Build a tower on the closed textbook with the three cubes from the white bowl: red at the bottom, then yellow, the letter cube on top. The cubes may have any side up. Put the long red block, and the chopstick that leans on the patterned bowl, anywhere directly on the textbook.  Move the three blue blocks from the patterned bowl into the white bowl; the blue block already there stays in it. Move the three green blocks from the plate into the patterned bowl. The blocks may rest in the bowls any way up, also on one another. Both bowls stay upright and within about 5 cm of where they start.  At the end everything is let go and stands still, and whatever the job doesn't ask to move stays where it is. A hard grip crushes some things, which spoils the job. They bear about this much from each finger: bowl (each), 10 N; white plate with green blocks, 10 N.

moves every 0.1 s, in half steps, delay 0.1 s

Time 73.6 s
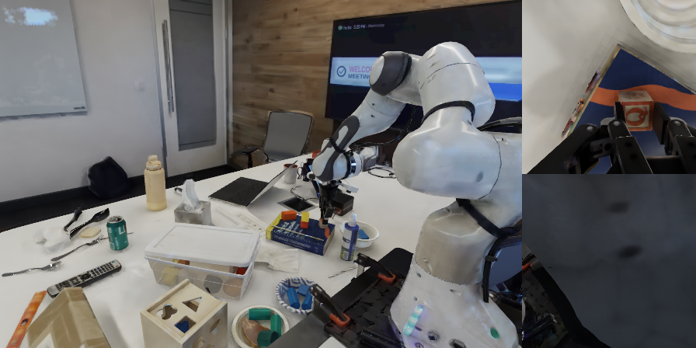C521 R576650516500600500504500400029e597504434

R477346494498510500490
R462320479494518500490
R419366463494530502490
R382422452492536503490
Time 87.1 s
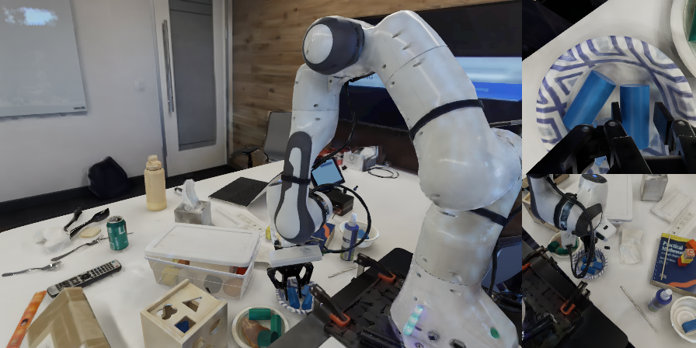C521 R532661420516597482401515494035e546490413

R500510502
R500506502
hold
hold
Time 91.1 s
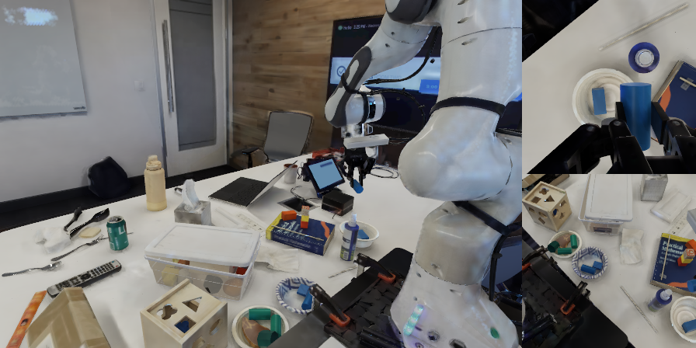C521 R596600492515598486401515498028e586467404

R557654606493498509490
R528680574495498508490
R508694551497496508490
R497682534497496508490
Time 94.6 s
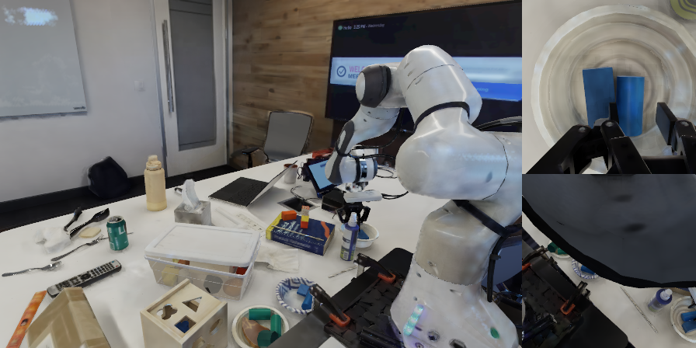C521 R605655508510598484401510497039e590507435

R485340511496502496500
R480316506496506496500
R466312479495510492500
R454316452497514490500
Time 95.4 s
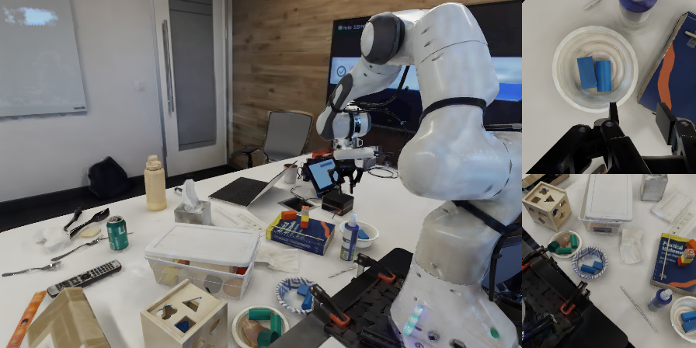C521 R590614508512598485401513504039e583481420

R416474314499522482500
R421488318502522482500
R423498322507522483500
R425502324507524483500
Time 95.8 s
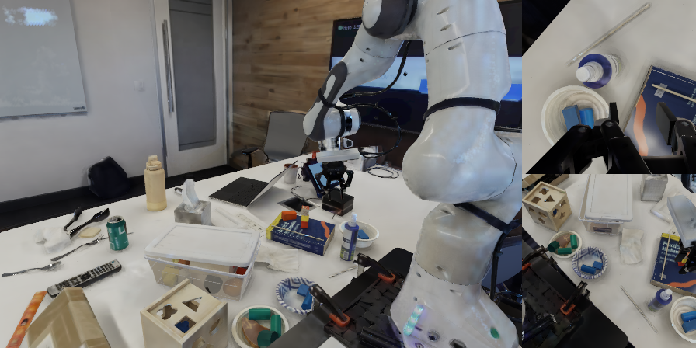C521 R574611485517597482403520514039e577470408

R427508327509524483500
R426512332509524483500
R426526338509522483500
R427538344509522483500
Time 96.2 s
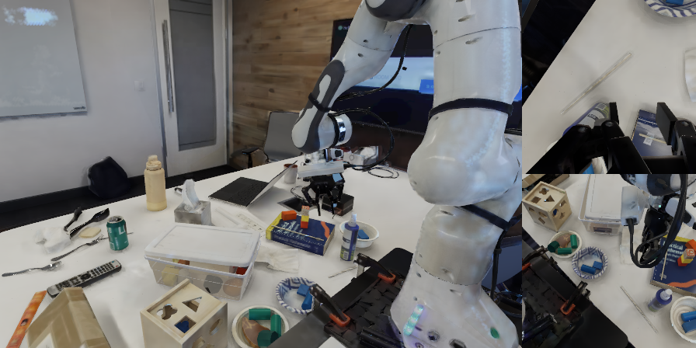C521 R560615462522596481407526525039e572465398

R432558353509520485500
R434574361509520485500
R444598376509518487500
R448618386507518487500
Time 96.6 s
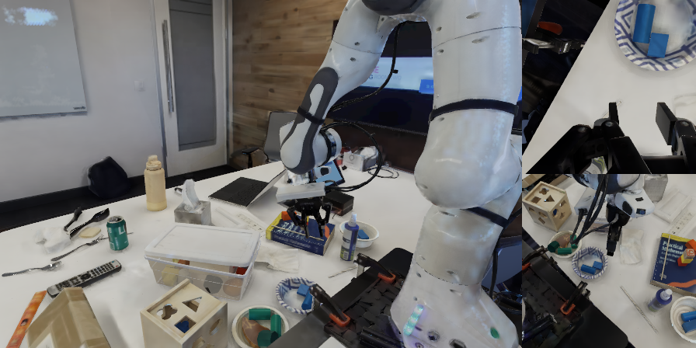C521 R547623440526595482411531535039e566465395

R458632399507516487500
R464638409505514488500
R480620433503510490500
R492598456503506492500
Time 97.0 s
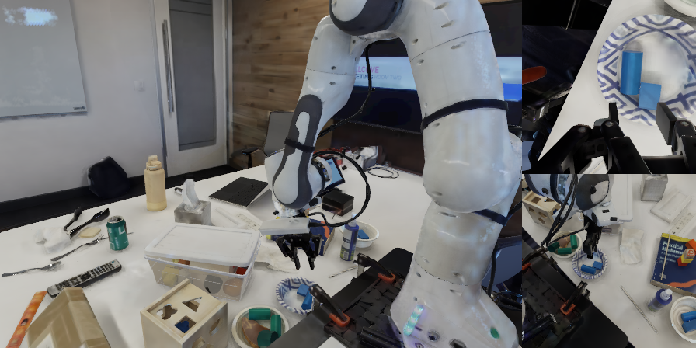C521 R539641424529594482416534542039e554473400

R499562482503504494500
R502534498
R504512506
R505502508
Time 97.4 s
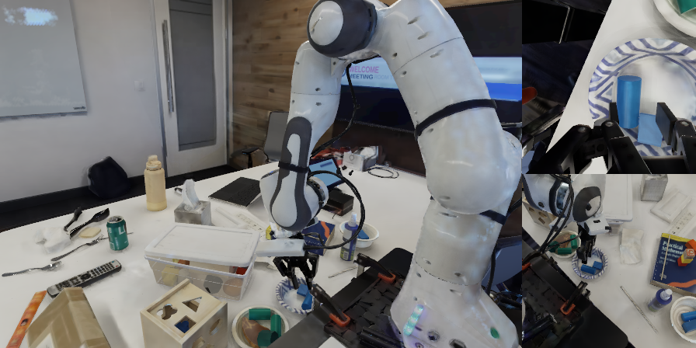C521 R538651419530594481417535543039e546481404

R506498505
R506498503
R506498501
R506500500
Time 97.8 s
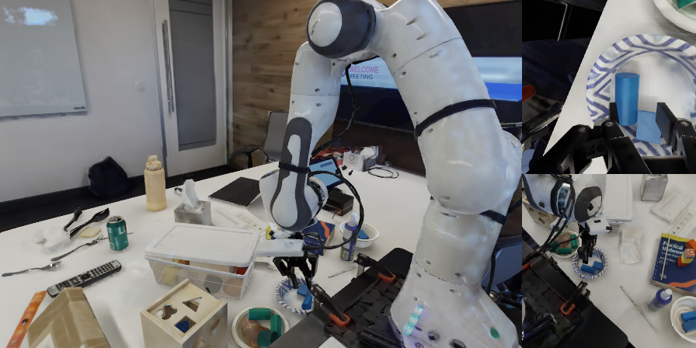C521 R538651420530594482417535544039e546482404

R504500498
hold
hold
hold
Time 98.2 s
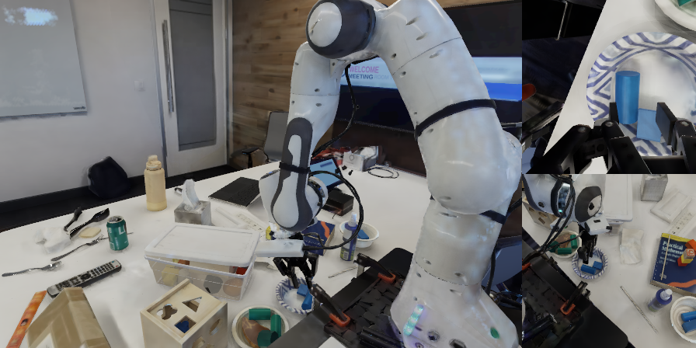C521 R538651421531594483418535544039e545482404

R504500498
R504500498
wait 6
R502514502
R504532502
R508540499
R506546501500500500500
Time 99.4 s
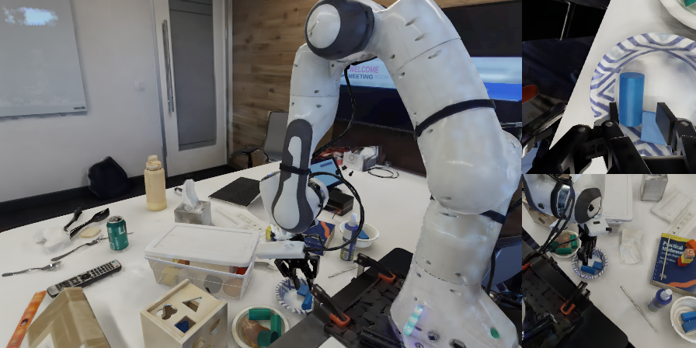C521 R540652420532593482418537544039e545483404

R502548504
R500548506
R500546504
R500546504
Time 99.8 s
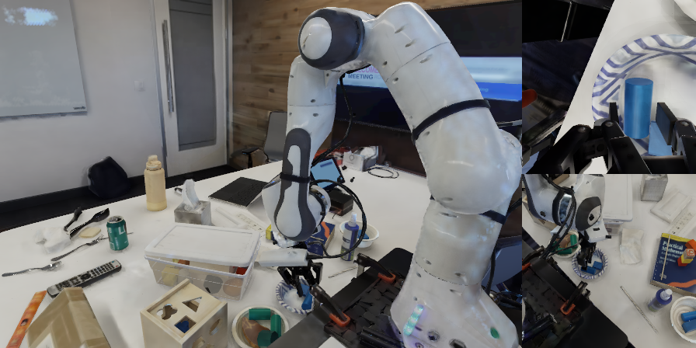C521 R542657418533593481419538544039e542487407

R500536502
R498526502
R494516504
R491510507
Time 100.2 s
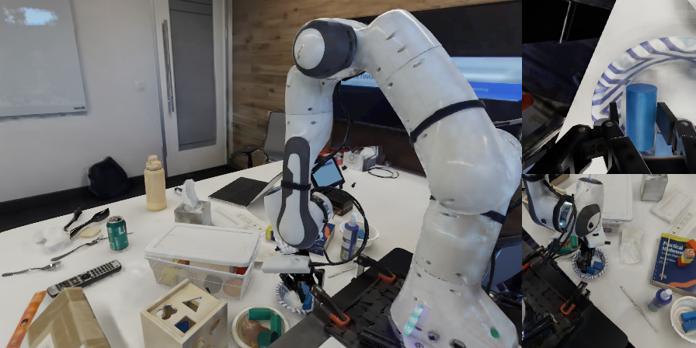C521 R544661417533593481418538544039e541491408

R491508509
R491508509
R491508509
R493506509
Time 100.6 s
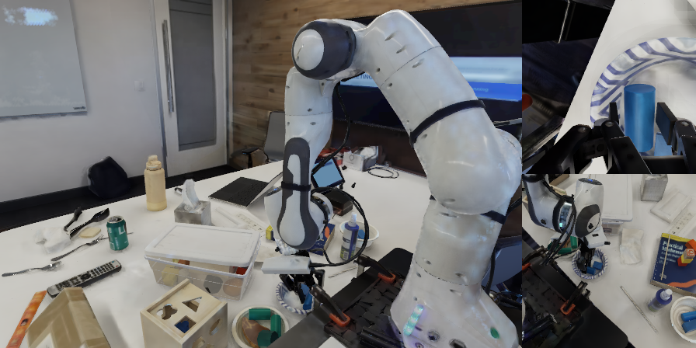C521 R544662417533593482418537544039e540491408

R494506504
R496504502
hold
hold
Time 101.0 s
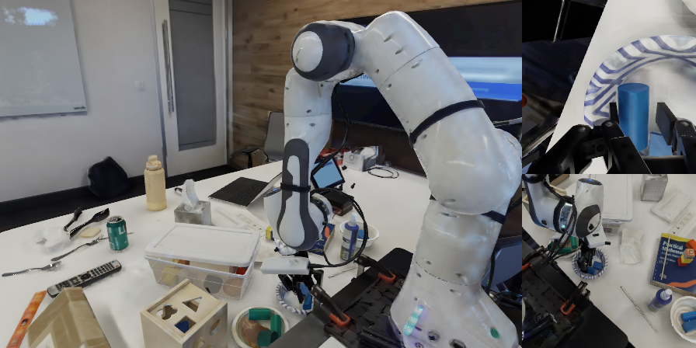C521 R543662418532593483418536544039e540492408

hold
hold
hold
R500498500500500500460
R500498500500500500460
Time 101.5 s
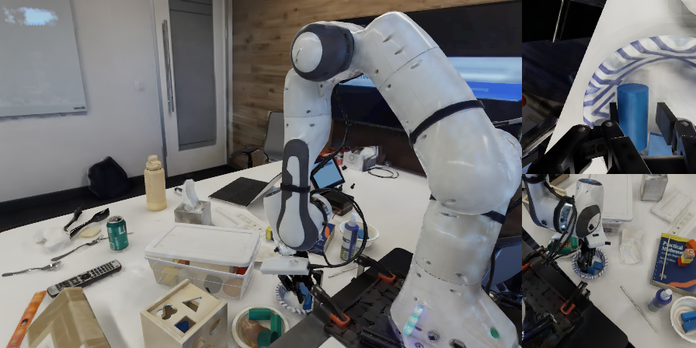C521 R543663418532593483418536544037e540492408

R500498500500500500464
R500498500500500500472
R500498500500500500472
R500498500500500500472
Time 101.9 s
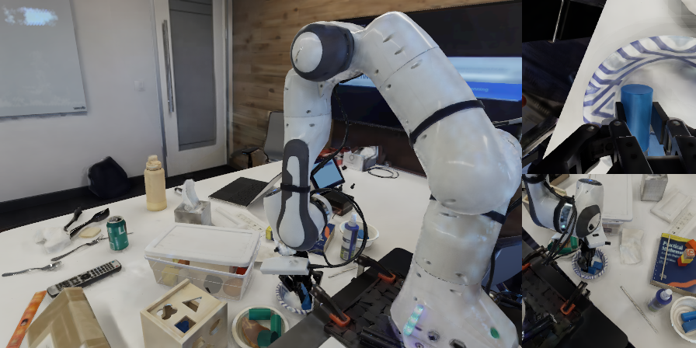C521 R543663418532593483418536544028e540491408

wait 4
R502478496
R501460494
R512418497
R524380500
R550350526498496502490
R568336551497492506490
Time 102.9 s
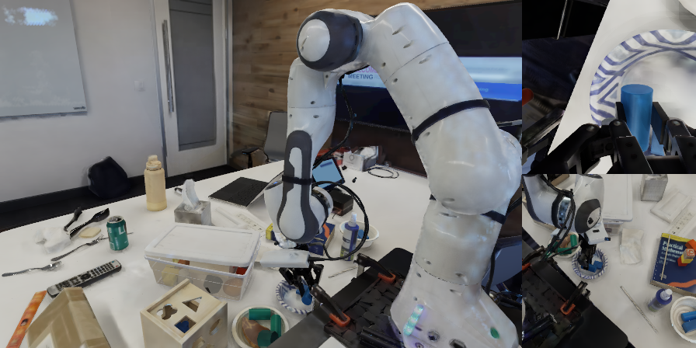C521 R543655420532593484418536545028e544485405

R588340573495488510490
R600350588495486512490
R604360594495482516490
R602370592495480516490
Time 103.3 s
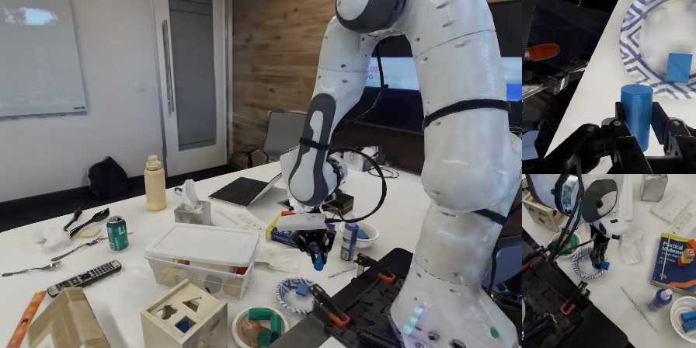C521 R553635433528595485415532541028e560469398

R598376590495478516490
R592378589496476518490
R588382593496476518490
R584384597496476520490
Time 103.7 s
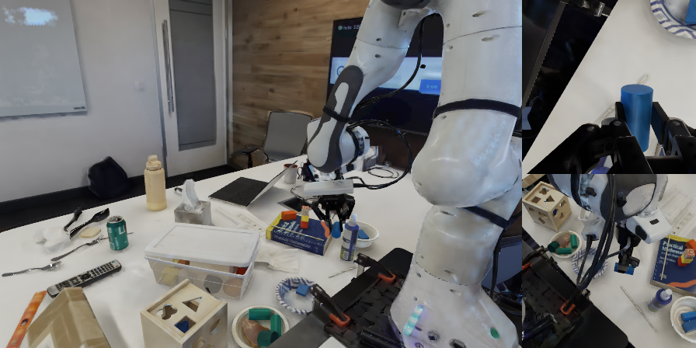C521 R568617450522597488409525533028e576461391

R587404607498476520490
R590424615498474522490
R594458623498474520490
R597486630498474520490
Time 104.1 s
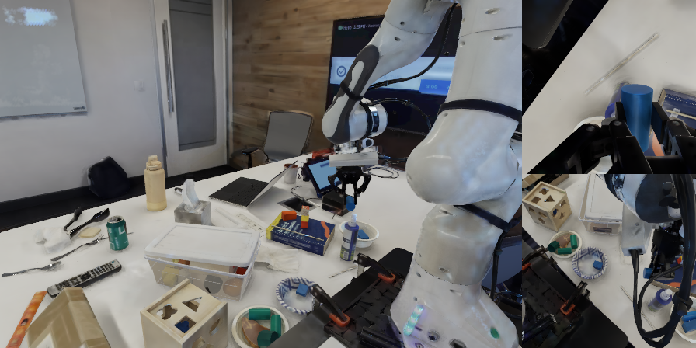C521 R582603467514599492404516522028e584458387

R600514636496474520490
R600534642496474518490
R598552646496474518490
R595562649498474518490
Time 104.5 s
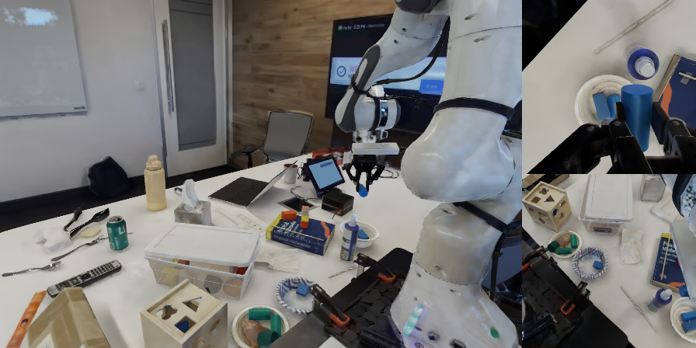C521 R599601486506600495401507511028e587463397

R573600630498474520490
R554634614500476520490
R525666578500478520490
R507682556501480518490
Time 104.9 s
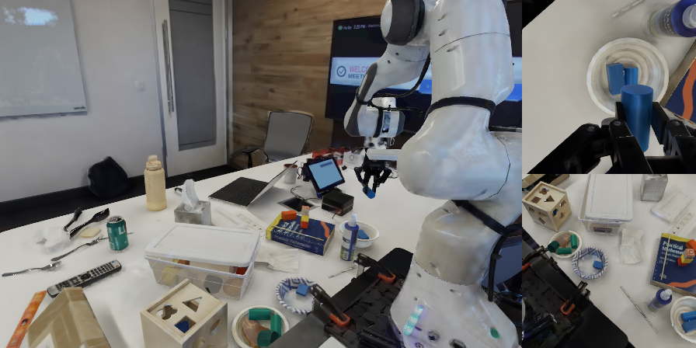C521 R612612502500600496400500500028e590475414

R493670539503484516490
R490650529505486516490
R490620527505490514490
R492598525507492511490
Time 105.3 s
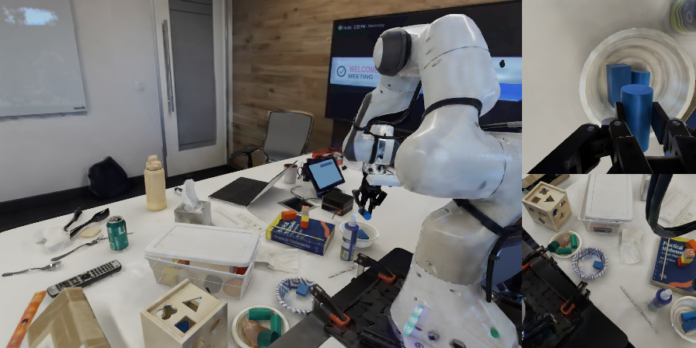C521 R613637505496600495400496493028e595490426

R494578525507494509490
R492566521505496510490
R491554517505498510490
R491548515505500508490
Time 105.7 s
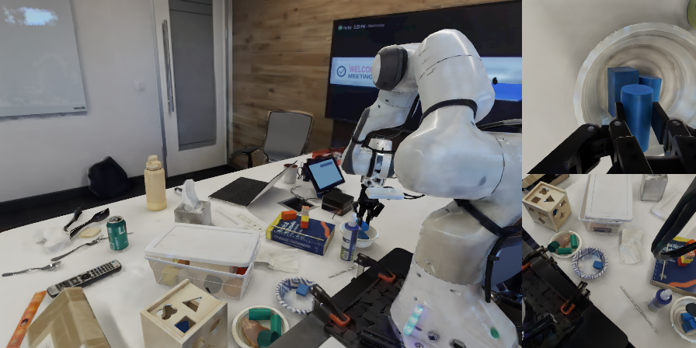C521 R613648505495600495401494490028e597498431

R493534511505500508490
R493522509505500508490
R493512509505500508490
R493506511505500508490
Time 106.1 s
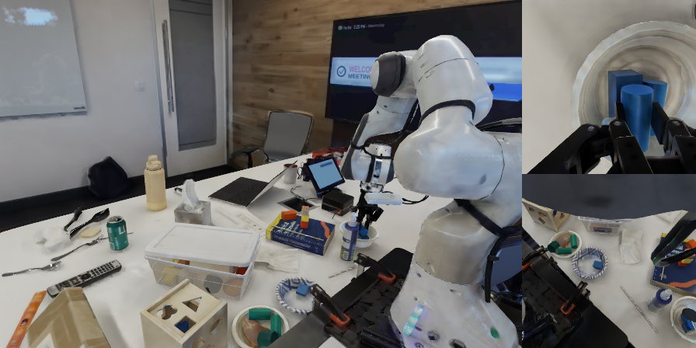C521 R613653505495600496401494490028e597501433

R493506509503500508490
R493506509503500508490
R493506509503500508490
R495506506502498506490
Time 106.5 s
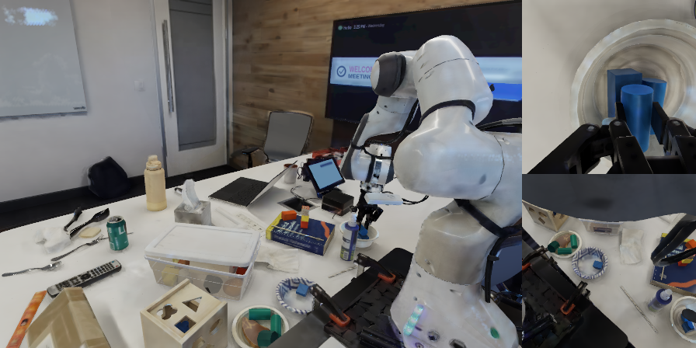C521 R612653506494600496401493490028e598501433

R496506504
R498504502
hold
hold
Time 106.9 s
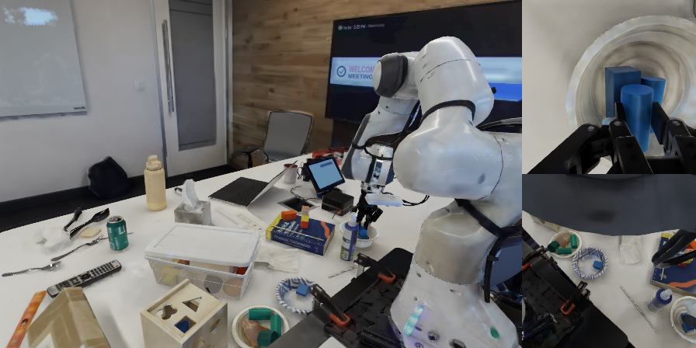C521 R612653506491600497401491489028e599502433

hold
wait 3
R500498500500500500514
R500498500500500500512
R502478500500500500512
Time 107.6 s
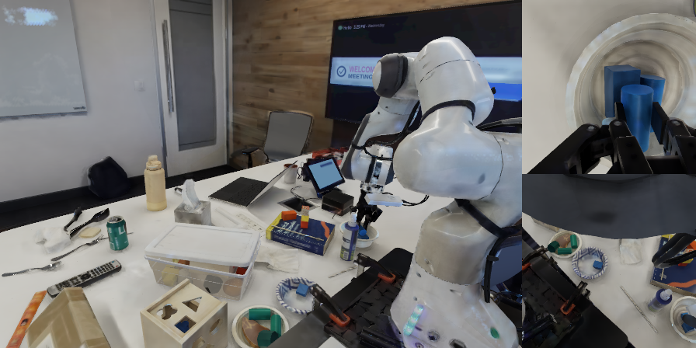C521 R612653507491600497401491489031e599502433

R504458500
R508416499
R512378497
R513340487496504500506
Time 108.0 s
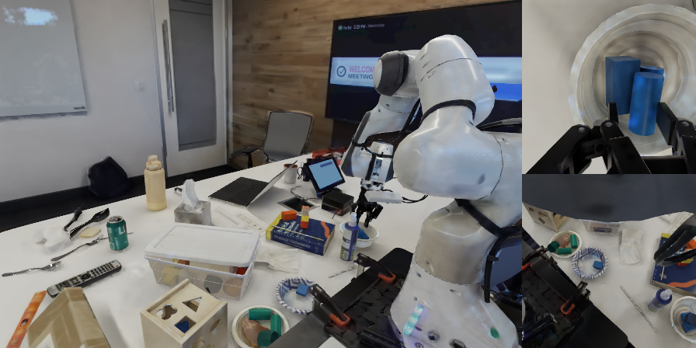C521 R612649509491600499401491489040e599499432

R512314475494506499506
R494308446494510499505
R476314424494514497500
R440348385492518495500
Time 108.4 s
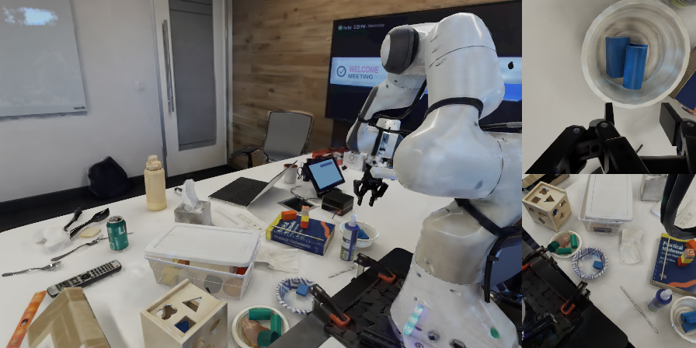C521 R614625512490600501401490491046e597486423

R414380357491520493500
R394426334493522493500
R385456323493524493500
R385482323497526492500
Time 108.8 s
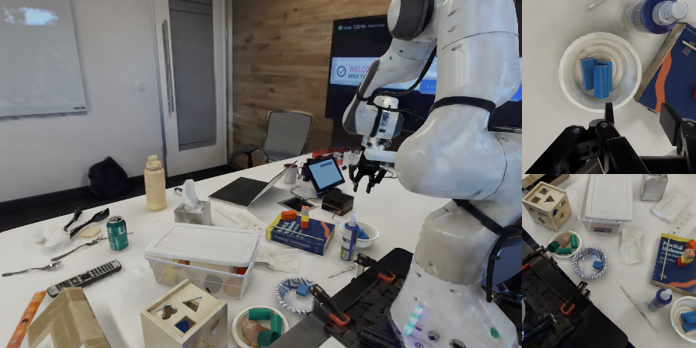C521 R601609499491600500400491500046e592470408

R389498327499528492500
R392506332501528492500
R392510336501528492500
R393516342501528492500
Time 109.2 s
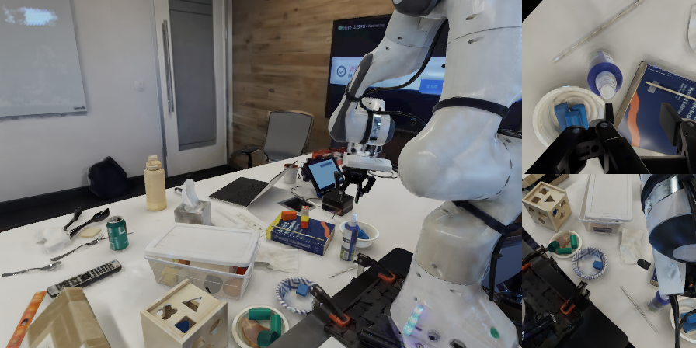C521 R583610478494600500401494513046e586462396

R393520346503528494500
R393534352503528494500
R398546356504526496500
R402566364504526496500
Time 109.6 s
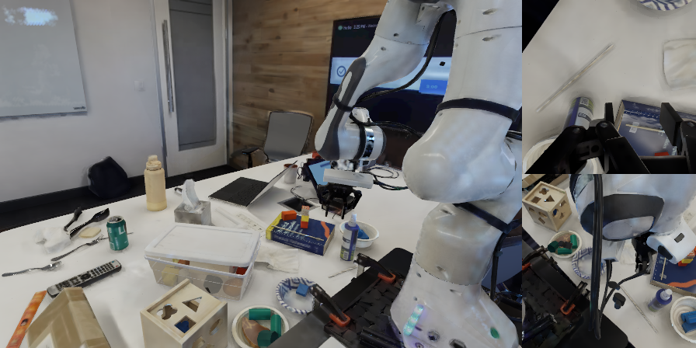C521 R565615458497600502403496525046e580460390

R409582371502526496500
R416606385502524496500
R423626394500522496500
R434638409500520496500
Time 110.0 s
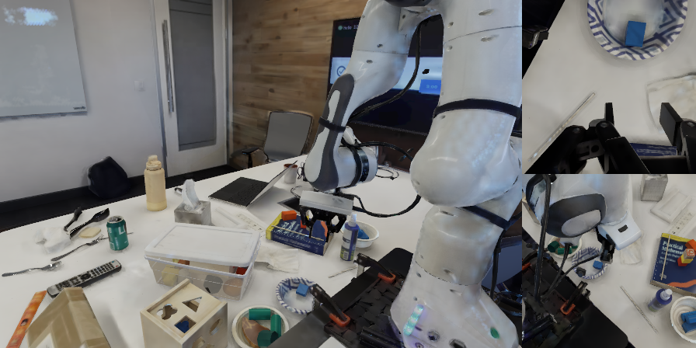C521 R549626440498600505407496536046e571463393

R443646418500518496500
R459628443498514496500
R471610466498512496500
R485574487498510498500
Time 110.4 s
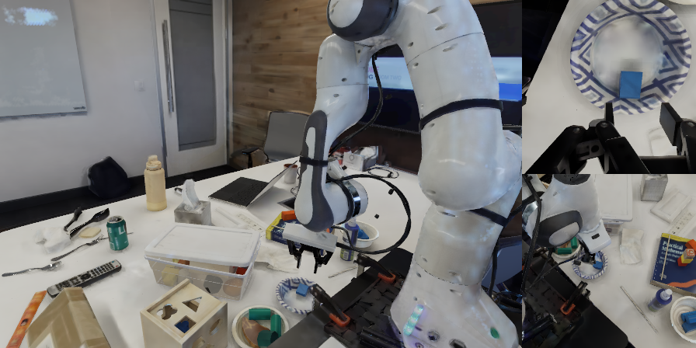C521 R541643428500600505409498541046e554476404

R494542499500508498500
R498518500
R498506498
R500500496
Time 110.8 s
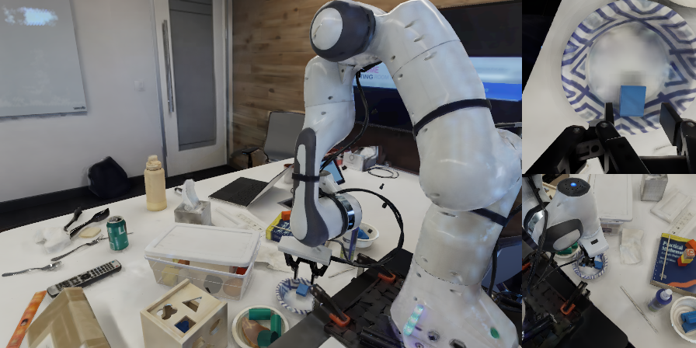C521 R540651428500600505410498543046e549484409

R500500494
R501500494
R501500494
R503500494
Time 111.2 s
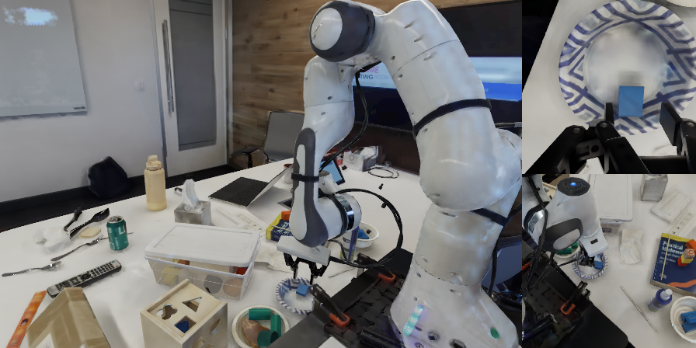C521 R539651428500600505411498545046e549484409

R506500496
R506500498
R506500498
R506498500
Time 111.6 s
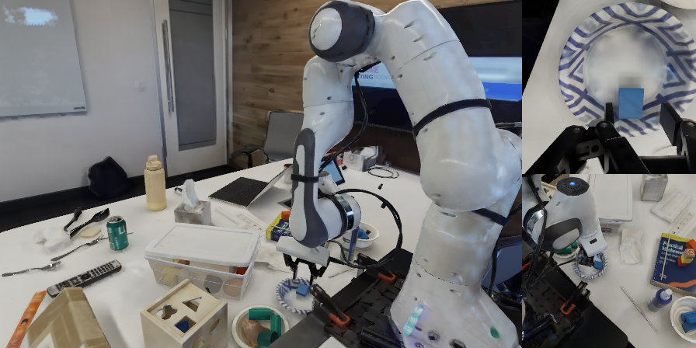C521 R539651427501600505411498545046e548484408

R504498500
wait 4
R494516504497498506500
R491536509495496512500
R489554511495496512500
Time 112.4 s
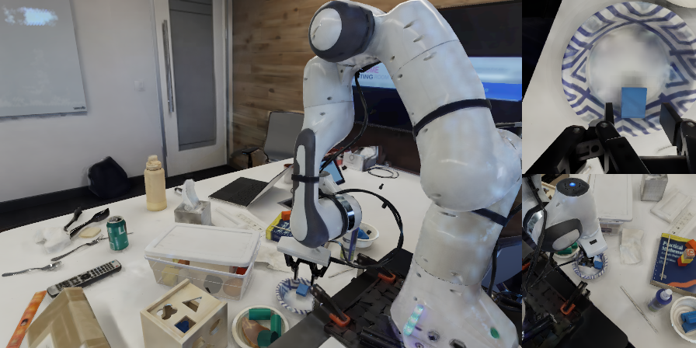C521 R540651427500600504411498545046e549485409

R489572513495496512500
R489574511497496510500
R484570505497496508500
R484552501499496506500
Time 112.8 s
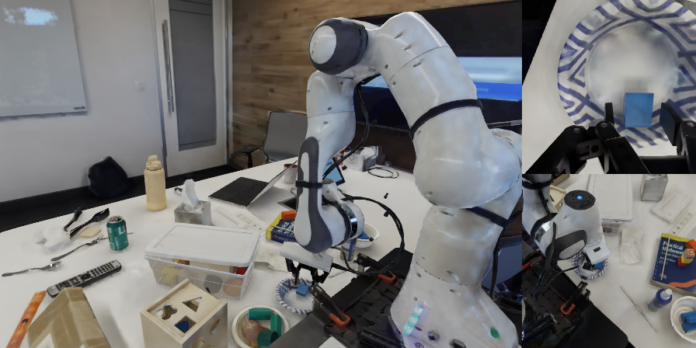C521 R541658428497600502411497545046e551491416

R484534499499496506500
R484520501500496506500
R484510503500496506500
R484508505500496506460
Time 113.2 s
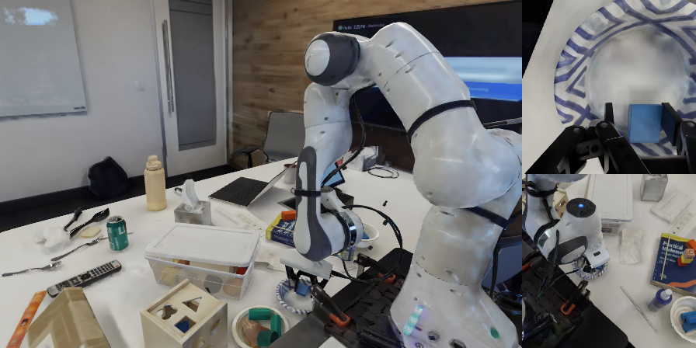C521 R541662427497600502411497545046e550496419

R484506505500496506460
R486506505500496506460
R486506505499496506467
R488508505498498504472
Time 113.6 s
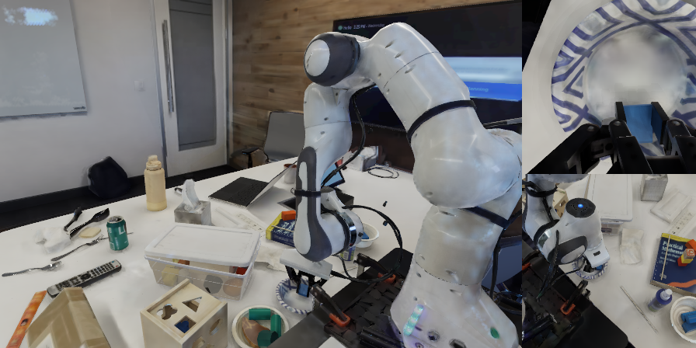C521 R540662427496600502410496544028e550496420

R492508505498498502472
R496508502500500502472
R496508502
R496506500
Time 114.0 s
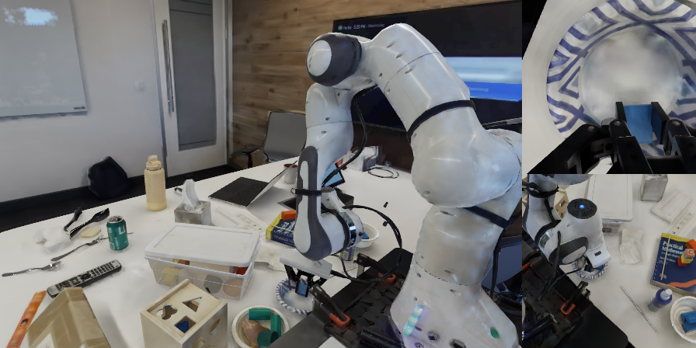C521 R539662427495600502410494543028e551496421

R496506500
R498506500
R498488500
R498470500
R500430500
R502392500
R519346506498502498490
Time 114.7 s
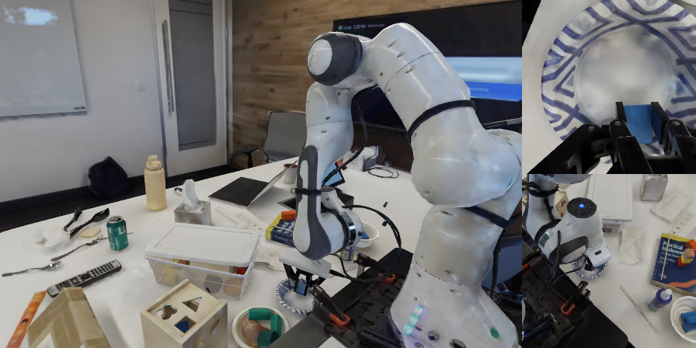C521 R538661428493600503410493543028e553494419

R537312511496506496490
R567306535492510497490
R590310551492514497490
R614336571492518497490
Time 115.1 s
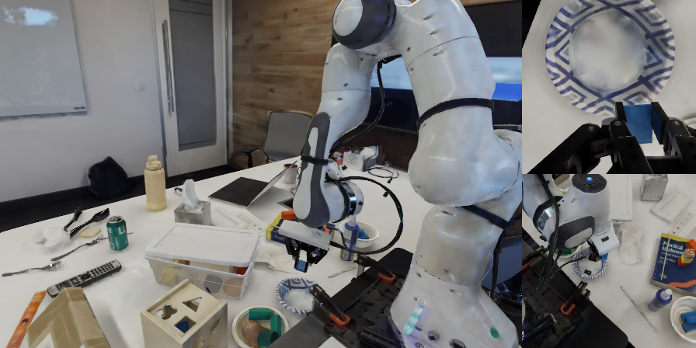C521 R539642435493600501411493546028e563476409

R625362580492522495490
R625388582490524495490
R614404587488524497490
R600412592486526497490
